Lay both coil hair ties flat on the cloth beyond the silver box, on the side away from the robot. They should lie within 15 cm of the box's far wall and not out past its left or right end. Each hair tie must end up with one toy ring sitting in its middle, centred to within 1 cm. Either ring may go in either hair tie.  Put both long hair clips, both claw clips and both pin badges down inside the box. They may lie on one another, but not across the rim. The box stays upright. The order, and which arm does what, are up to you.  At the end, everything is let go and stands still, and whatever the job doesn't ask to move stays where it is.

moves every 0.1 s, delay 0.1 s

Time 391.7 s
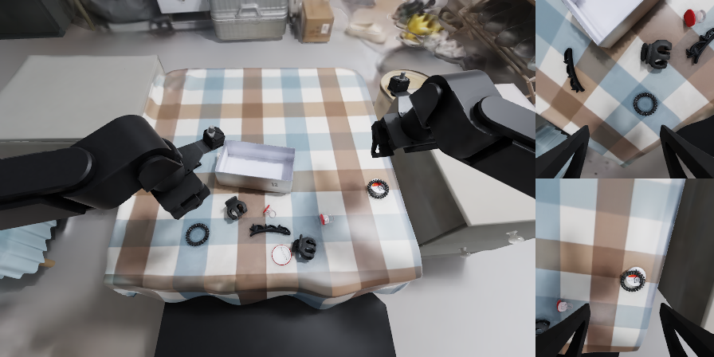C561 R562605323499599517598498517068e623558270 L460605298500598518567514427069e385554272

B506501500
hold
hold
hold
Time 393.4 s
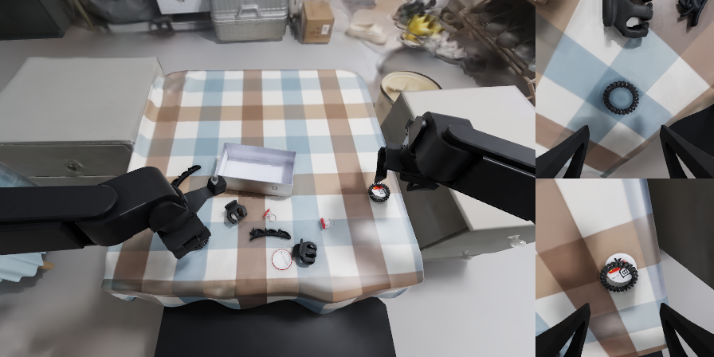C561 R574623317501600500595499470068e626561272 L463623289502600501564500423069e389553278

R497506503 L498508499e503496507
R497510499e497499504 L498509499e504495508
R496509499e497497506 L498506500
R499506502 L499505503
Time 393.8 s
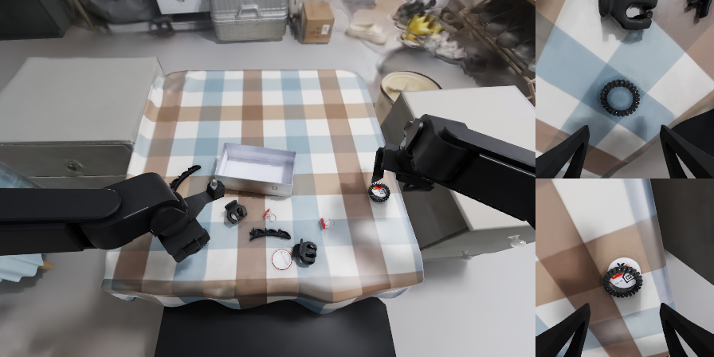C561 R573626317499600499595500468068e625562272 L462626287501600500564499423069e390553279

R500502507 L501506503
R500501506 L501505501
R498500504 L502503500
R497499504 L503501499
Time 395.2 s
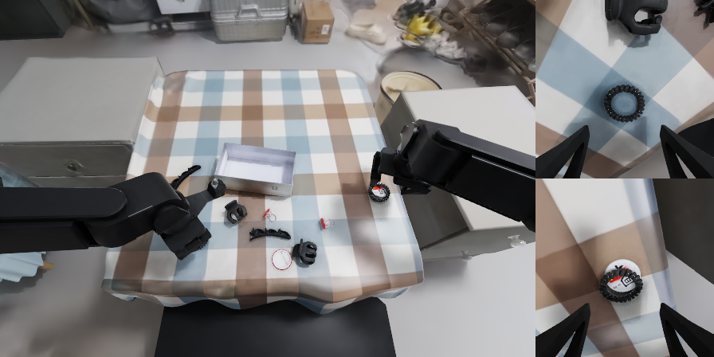C561 R574628317501600499595499468068e624562273 L462627289501600501565500424069e390553280

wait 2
R499504503
R498509506
R499514504
R500517500498501500500
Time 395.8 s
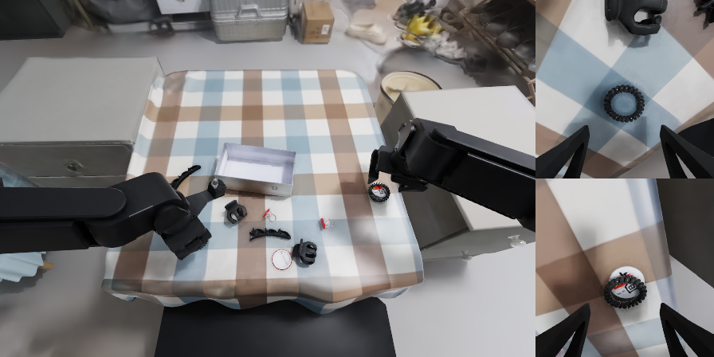C561 R573630320501600501595500468068e623563274 L462627289501600500565500424069e390553280

R502518496
R501520492497501500500
R500517490497500500500
R500514492
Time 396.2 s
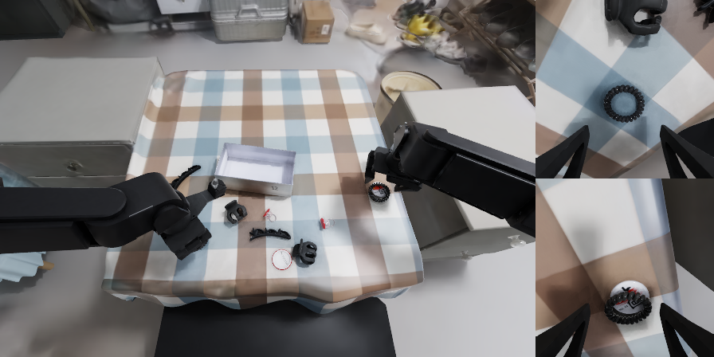C561 R573634322501600501595500468068e622565274 L462627289501600501565500424069e390553280

R500513492
R500512492
R500511491
R500509492
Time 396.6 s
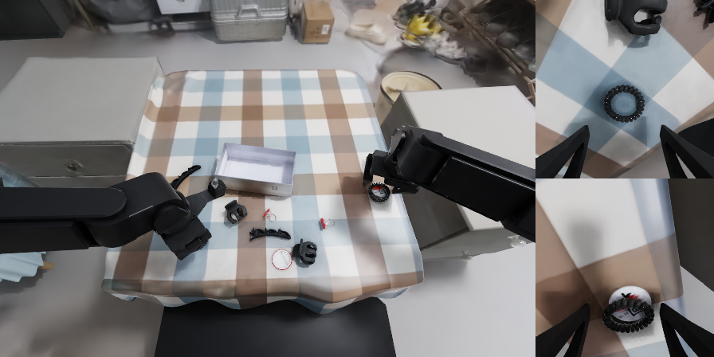C561 R573636322501600501595500468069e621567273 L462627289501600501565500424069e390553280

R500508492
R499507492
R499507492498501501461
R500506492498501501461
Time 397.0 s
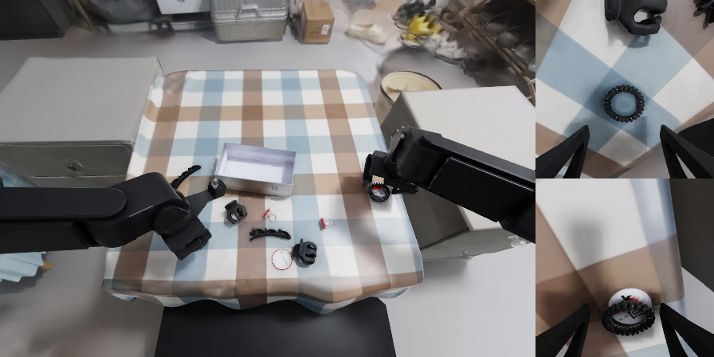C561 R573637322501600501595500468062e621567273 L462627289501600501565500424069e390553280

R500507491497500500475
R500506492498500500481
R501505494498500500481
R500505493498500500481
R499494495
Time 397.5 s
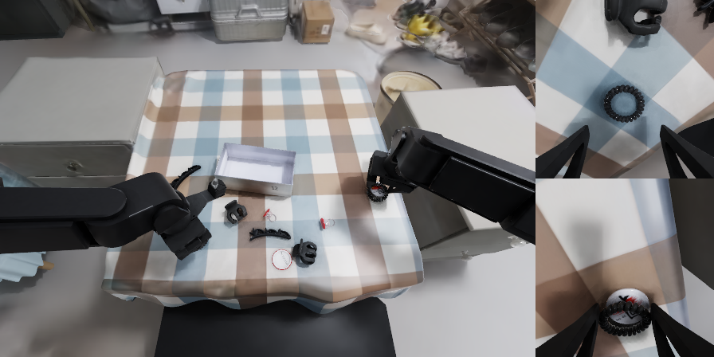C561 R573637322500600502594501467050e621567273 L462627289501600501565500424069e390553280

R496484496
R492469502500498500490
R489454512503496500490
R480447522504492501490
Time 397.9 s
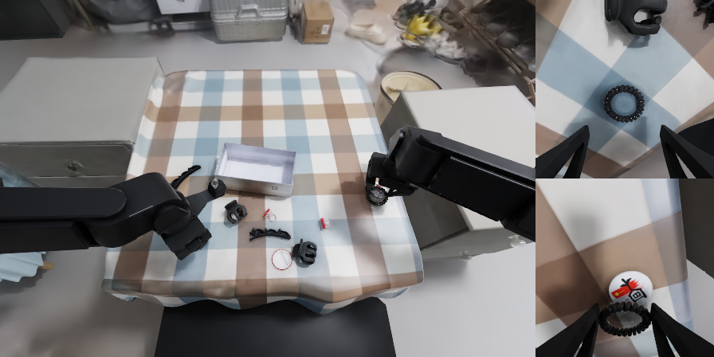C561 R570633319499600496594499467050e620565276 L462627289501600501565500424069e390553280

R474450525504489500490
R469466526504490499490
R463479526503491500490e475478534
R466489522501492500490e474482531
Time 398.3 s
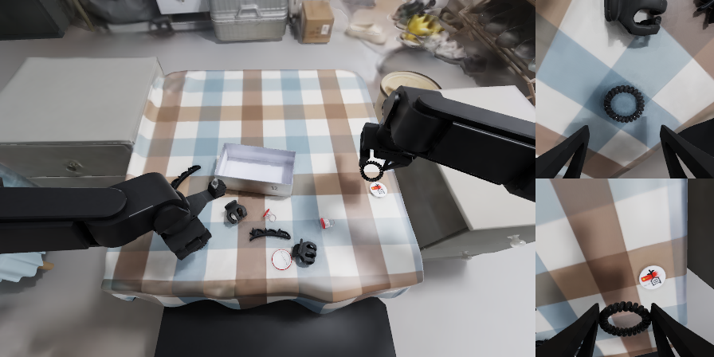C561 R561618327499600498598500478050e617555286 L462627289501600501565500424069e390553280

R474490526502494499490
R474492528503494499490
R471495525502494499490
R470494526502494499490
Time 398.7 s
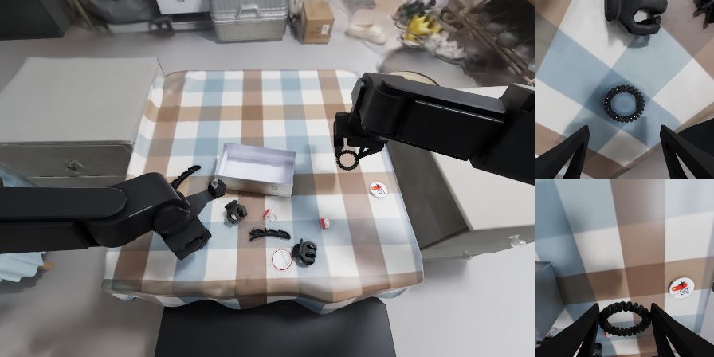C561 R548618334499600497599501488050e606552297 L462627289501600501565500424069e390553280

R471493527502494500490e470482523
R473493528502495500490e470479522
R475490529503494498490
R472493528503494499490
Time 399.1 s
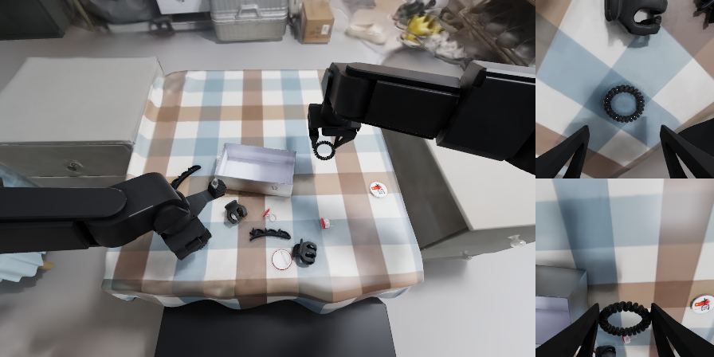C561 R536618342498600497600501498050e594549305 L462627289501600501565500424069e390553280

R471494526502494499490
R472494526502495499490
R473494528502495499490
R473494528502495499490
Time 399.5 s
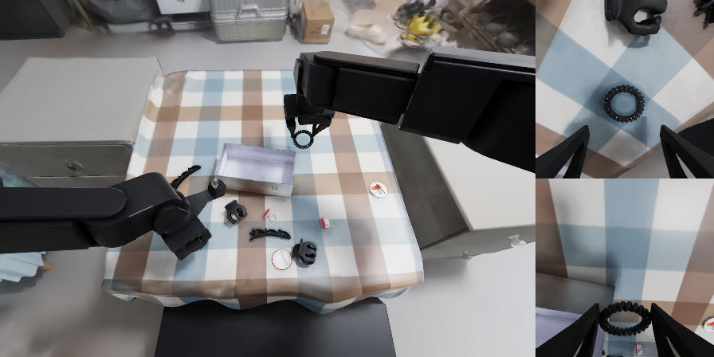C561 R523618350498600498600502509050e581547310 L462627289501600501565500424069e390553280

R475500527502496499490e463488510
R479504524502496499490e465490507
R486505521502497498490
R495500515
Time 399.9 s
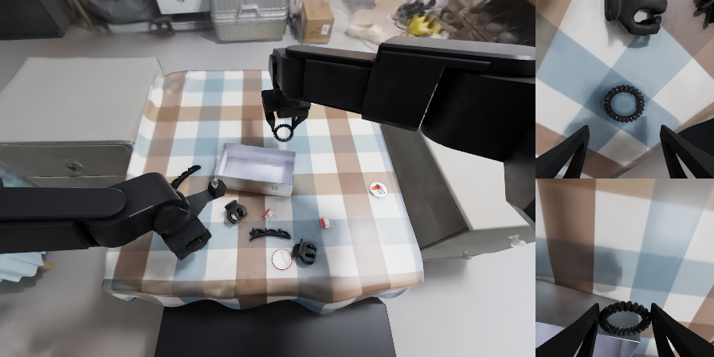C561 R512621357499600497598502518050e568545313 L462627289501600501565500424069e390553280

R499503511501500499490
R499506509501498499490
R497508508
R497507505501499500490
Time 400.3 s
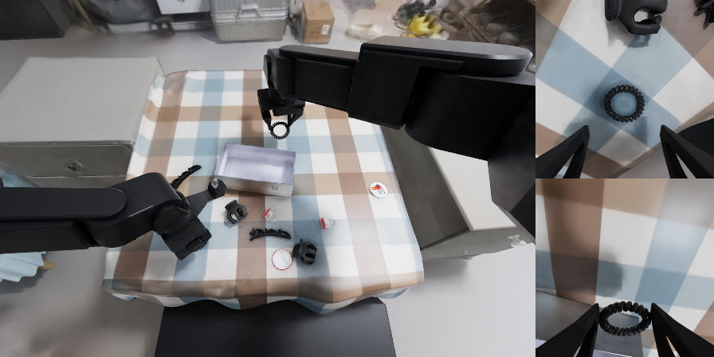C561 R510623361499600498598501519050e563546313 L462627289501600501565500424069e390553280

R500508502
R502509500
R501508500
R500505500
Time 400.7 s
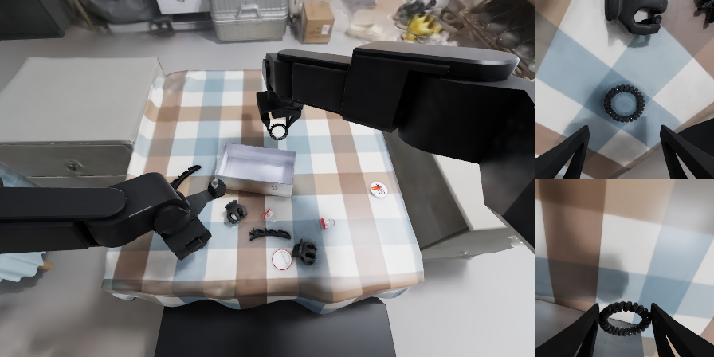C561 R510626361499600499598501520050e561547313 L462627289501600501565500424069e390553280

R500506500
R501507501
R501505500
R501502499
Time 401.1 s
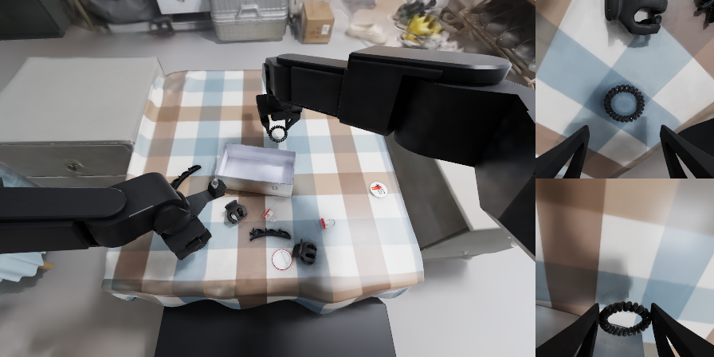C561 R510628361499600499598501520050e560548313 L462627289501600501565500424069e390553280

hold
Re498495501
R501505500
R502507500501499499490
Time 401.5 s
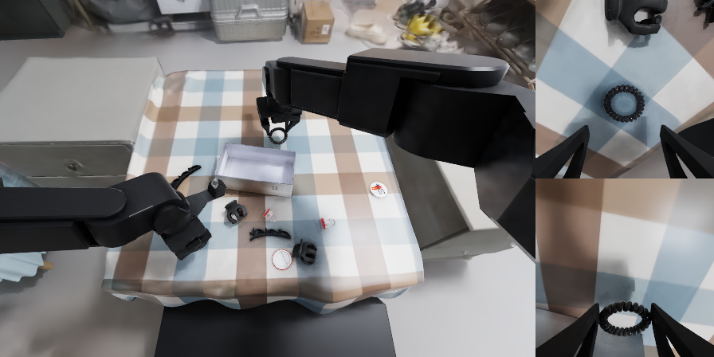C561 R510630361499600499598501520050e559549313 L462627289501600500565500424069e390553280

R501509501
R502513498501499499490
R502515497e497513495
R501513498e497512496
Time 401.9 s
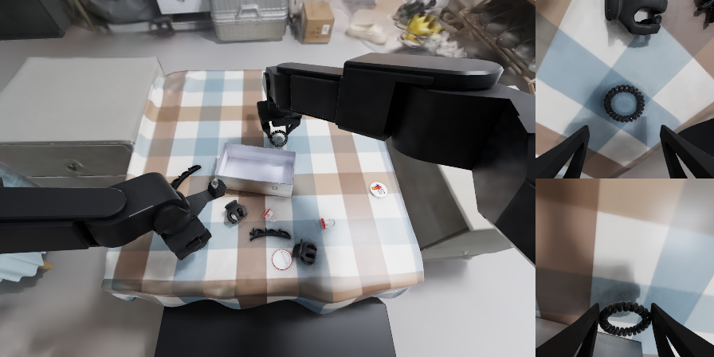C561 R511633361501600501598499522050e558550312 L462627289501600500565500424069e390553280

R498510498
R498506500
R499504500
R499504499
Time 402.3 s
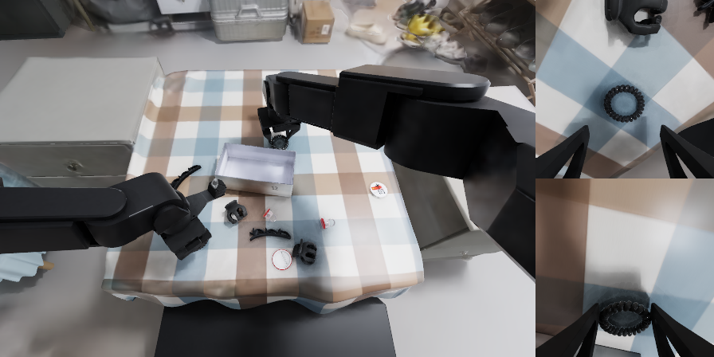C561 R511637361501600500598499522050e557553311 L462627289501600500565500424069e390553280

R499503499
R499503498
R500503498500500500514
R499503498500500500511
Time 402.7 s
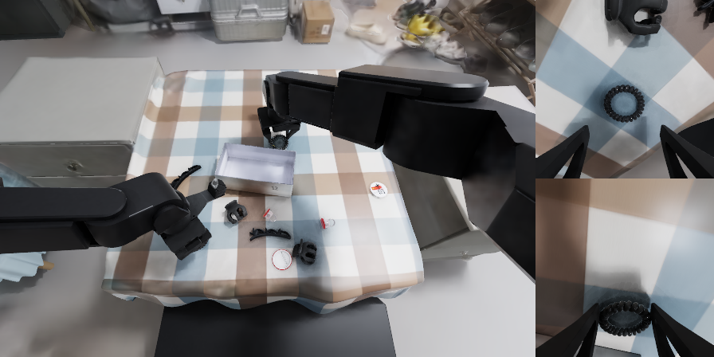C561 R511637361501600500598499522051e557553311 L462627289501600500565500424069e390553280

R499503498500500500509
hold
R500498501
R500498501
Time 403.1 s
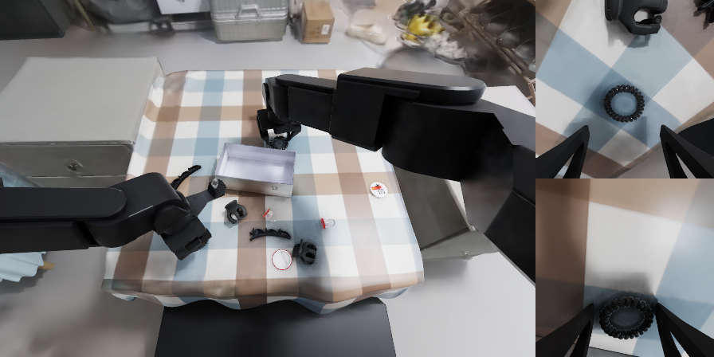C561 R511638360501600500598499522060e557554311 L462627289501600500565500424069e390553280

R500495501
R500493501
R500488502
R499484502
R500474500
R506464501
R511452499502493501478
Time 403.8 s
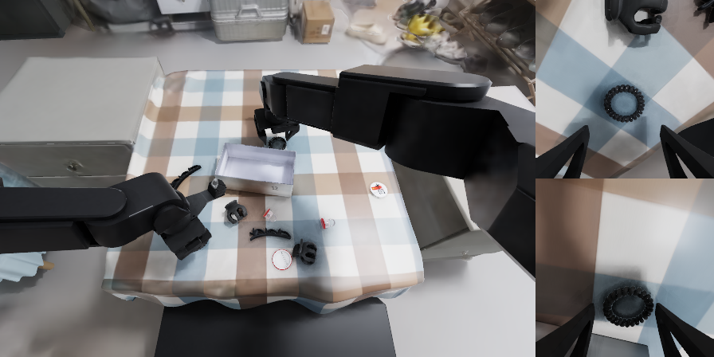C561 R510634358501600499598499522060e559552311 L462627289501600501565500424069e390553280

R510445494501486501478
R517445484502478501488
R525451475502472501500
R536469462501470500500
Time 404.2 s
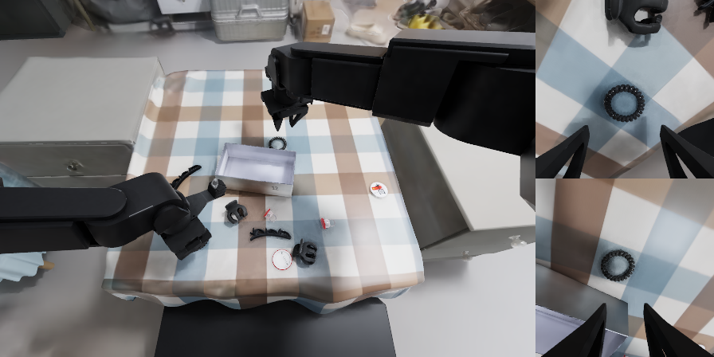C561 R515616354500600499591501541036e574542313 L462627289501600500565500424069e390553280

R540482458502471500500
R540491453500471500500
R540493453500470500500e549475483
R541492456501471500500e545472481
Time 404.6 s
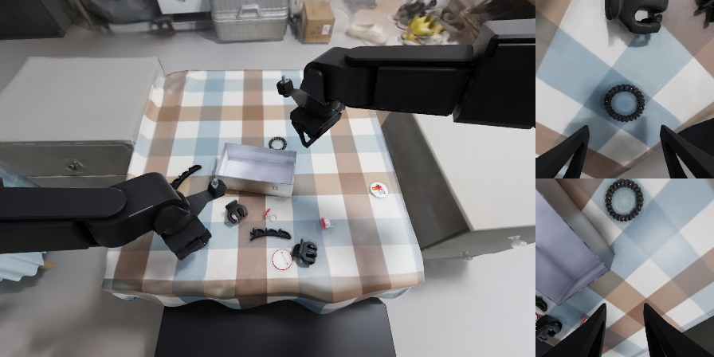C561 R530612337500600499567501574036e596535307 L462627289501600500565500424069e390553280

R544491456501472499500
R539493457500475500500
R536494460500477499500
R527493470501482500500
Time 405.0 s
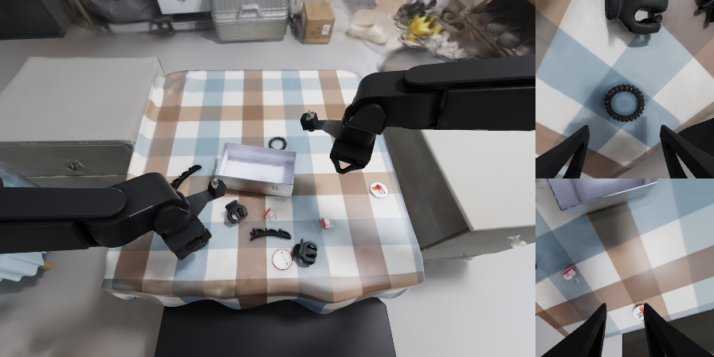C561 R545612321501600499534501594036e611528299 L462627289501600500565500424069e390553280

R521493477500486500500
R512493488500493500500
R505493497
R501493501
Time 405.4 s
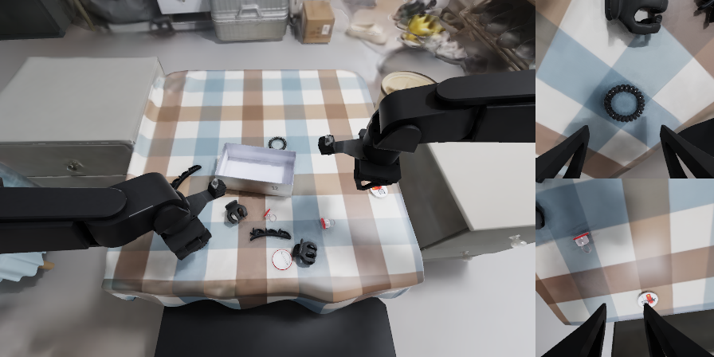C561 R552612313501600498519502598036e618525294 L462627289501600500565500424069e390553280

R501493501
R501493501
R501496500
R501498499
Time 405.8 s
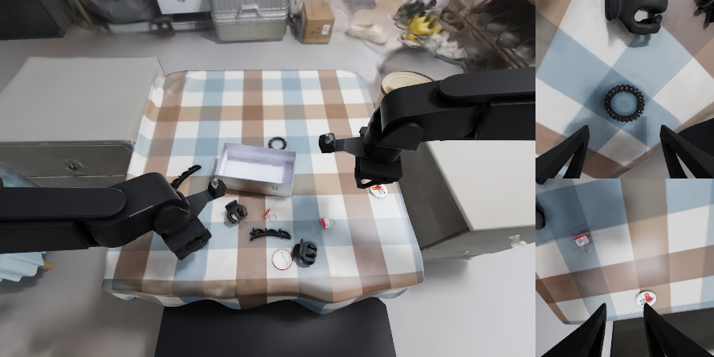C561 R552610313501600499518501598036e618525294 L462627289501600500565500424069e390553280

hold
hold
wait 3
L500505501
L501511502500501501500
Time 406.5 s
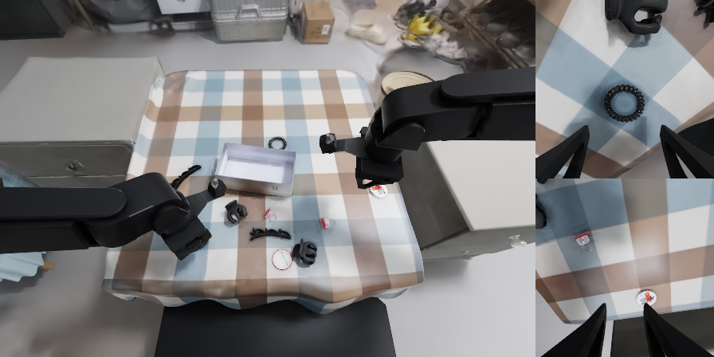C561 R552610313500600499518501598036e618524294 L462628289501600501565500424069e391553280

L500516501
L502518499
L499516498
L499514499
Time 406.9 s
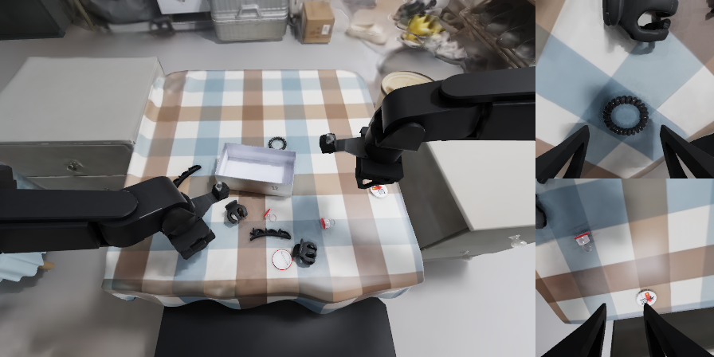C561 R552610313500600499518501598036e618524294 L463633290500600501564500423069e392555281

L498511499
L499510498
L499508498
L500508498
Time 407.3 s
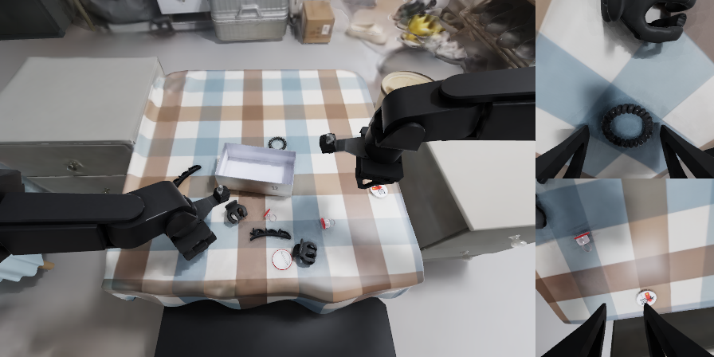C561 R552610313500600499518501598036e618524294 L463636290500600501564501423069e393557281

L500506498
L500505497
L500503497
L499502498
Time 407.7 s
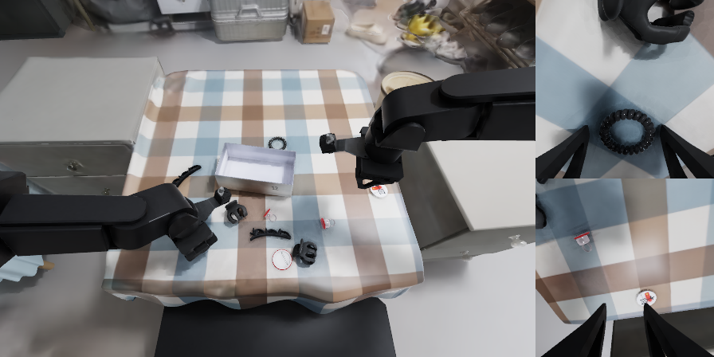C561 R552610313500600499518501598036e618524294 L463638290500600501564501423069e394558281

L499501498499500500461
L499501498499500500461
L500501498499500500474
L499501499500500501480
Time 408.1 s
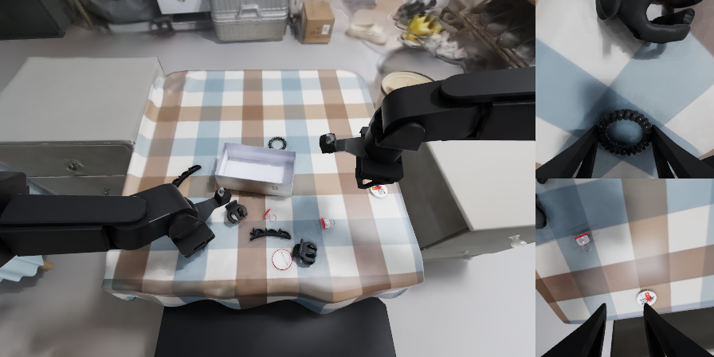C561 R552610313500600499518501598036e618524294 L463638290500600501564500423051e394558281

L499500499500500501480
L500500498499500500480
L500489498
L500478499
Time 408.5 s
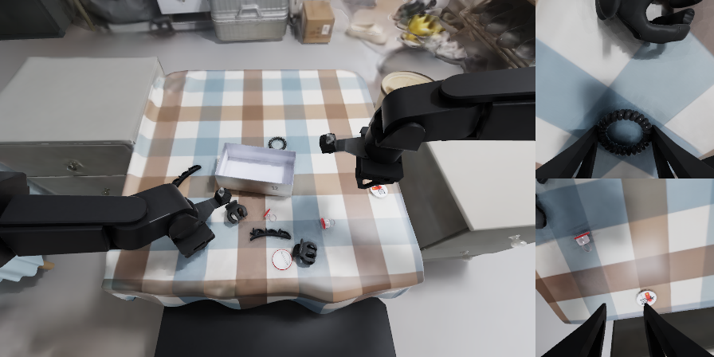C561 R552610313500600499518501598036e618524294 L463638290499600500564501423051e394558281

L501464502
L503455506
L500458512504499498490
L503465519503499498490
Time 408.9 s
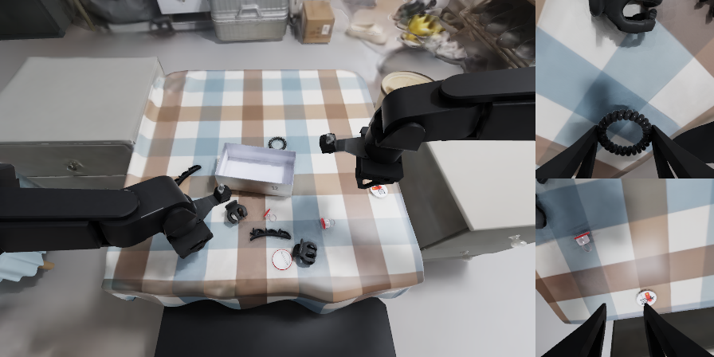C561 R552610313500600499518501598036e618524294 L463629288499600497563499423051e393554282

L505468525e503475516
L508466536504499500490e507471522
L511475543505500500490
L515490538
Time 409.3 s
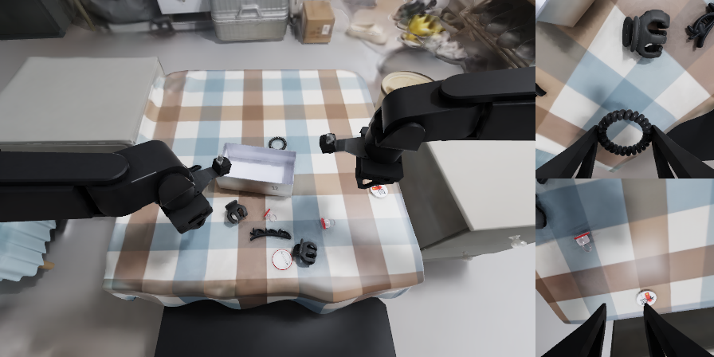C561 R552610313500600499518501598036e618524294 L466618297500600499564499424051e393547286

L511496542
L507494533503497500490
R495505498500499500496 L507491536504497500490e513483518
R490510495 L510493536e516481521
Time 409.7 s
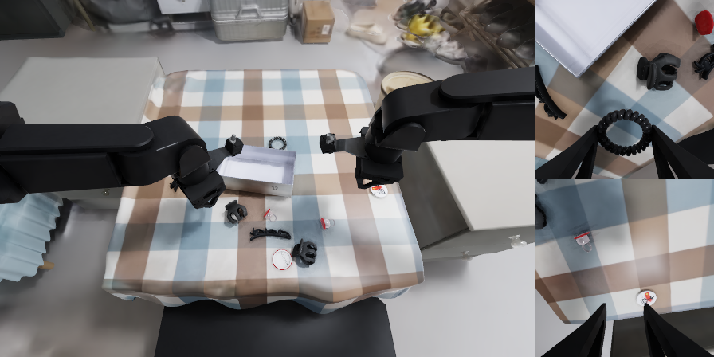C561 R552610313500600499518500598036e618525294 L470619308500600497565498424051e399546292

R485515491 L511492546503499502490
R485514489498497500500 L507495532
R479514484498496500500 L507494532
R474512484499497500500 L509492537
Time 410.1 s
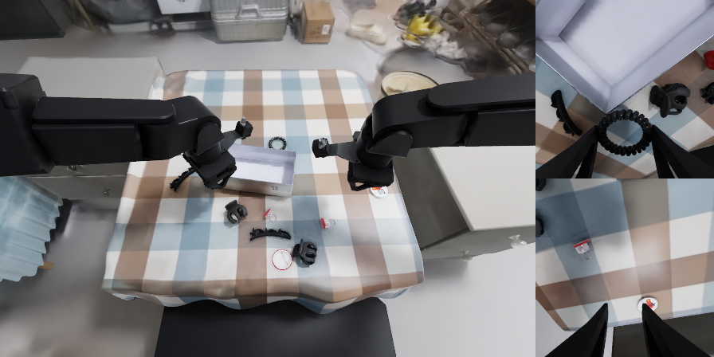C561 R549613313501600501519498598033e615527297 L474619318499600497565499424051e406542299

R466513477497496501500 L513490547503498499490e522484519
R475510481497496501500 L509490535503498499490e516483515
R475507483498496501500 L504491535504498502490
R471505483 L507495534
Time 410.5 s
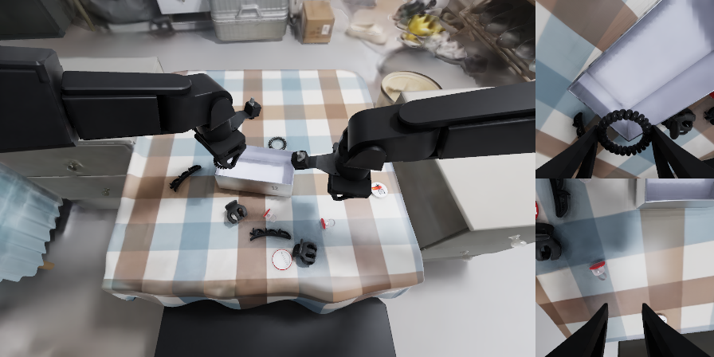C561 R540616308501600501517499599033e608531301 L478618331500600499566499425051e412539304

R460506476498495501500 L513495540
R470505479498495502500 L509492532
R473505482499496501500 L505491534502497500490
R472505482 L507491537
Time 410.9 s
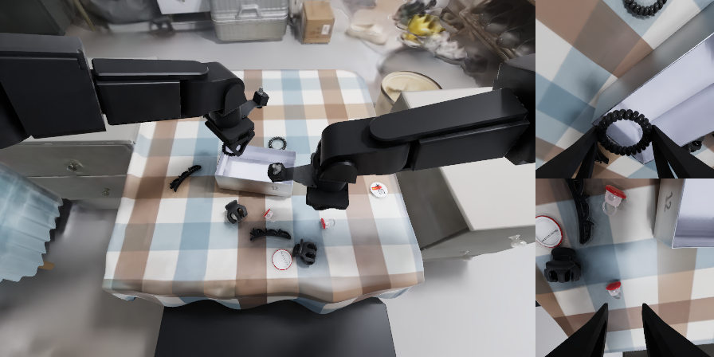C561 R530617303501600501514499599033e599536306 L482620341499600498566499425051e420539308

R461505476498496502500 L512490545502497500490e530487515
R470504479497495502500e470506511 L511488534503498499490e523485512
R474506484498497501500e470505510 L505494535504498501490
R476509485 L504504531
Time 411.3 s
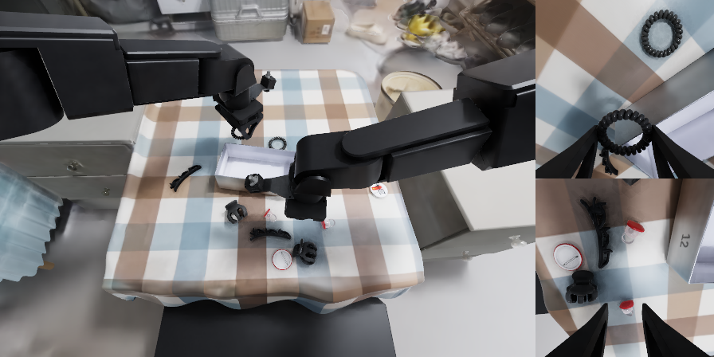C561 R519618298500600500512500599033e590539309 L487618353501600499567499426051e429537312

R471508486500497501500 L505506533501497501490
R481507488499497501500 L505502520
R488513491 L500507511
R489514494e483507502 L498510507
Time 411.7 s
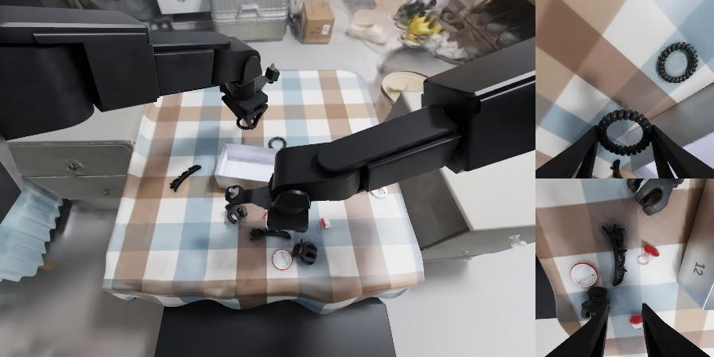C561 R512619294499600501509499600033e582541311 L489621362500600500568500427051e437538315

R487515492e481508502 L500512505
R490512493499498499500 L502509503
R494511496 L501505503
R496513496 L499504503
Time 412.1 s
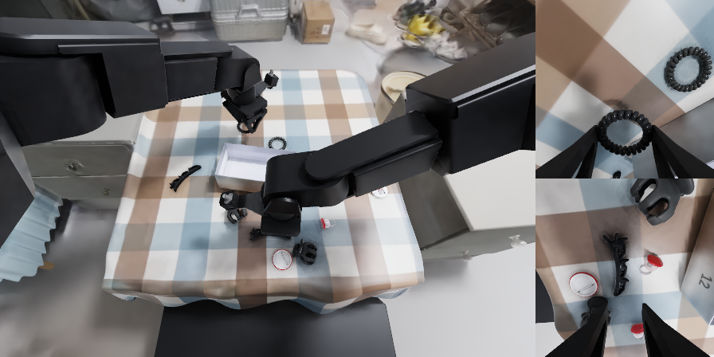C561 R509622294500600502508498600033e578542312 L489626363500600499569499427051e440541315

R497513495 L500504502
R497511495 L501502501
R496510496 L501502501
R496511496 L501503502
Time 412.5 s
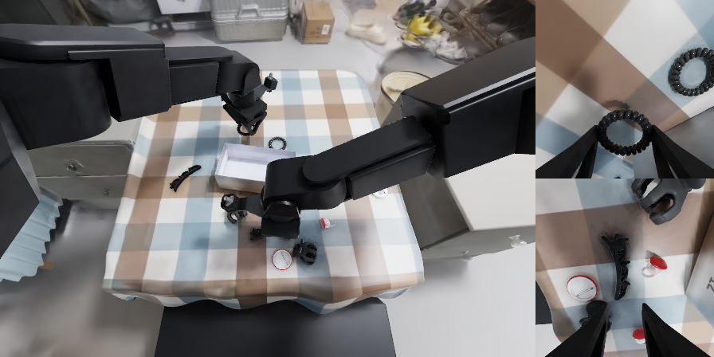C561 R509625293500600501509499600033e577544312 L489629363500600499569499428051e441542314

R496510496 L500502502
R497507495
R496505496 L501496502
R496505496 L501495503
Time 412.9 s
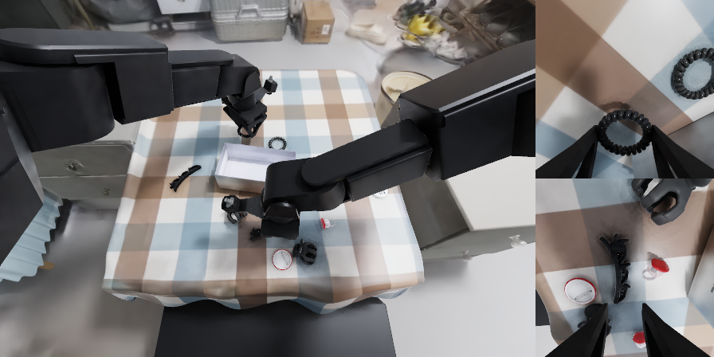C561 R509627293500600501509499600033e577545312 L489630363500600499569499428051e442543314

R496505496 L501495503
R496505496 L501495503
R497503496 L501496502
R499501499 L500497501
L500498500
